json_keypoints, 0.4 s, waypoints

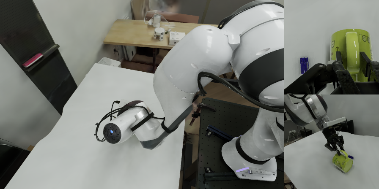R 498 -54 104, -7 -61 -79, -99 13 -1, 28. Camera 373 317 830, 17 -60 -78, -96 -27 0
{"arm": {"points": [506.7, 18.8, 199.1, 522.1, -57.4, 104.5, 474.3, -51.3, 104.1]}}

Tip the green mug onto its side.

{"arm": {"points": [489.1, -26.0, 225.6, 508.6, -61.3, 110.1, 461.0, -55.7, 110.3]}}
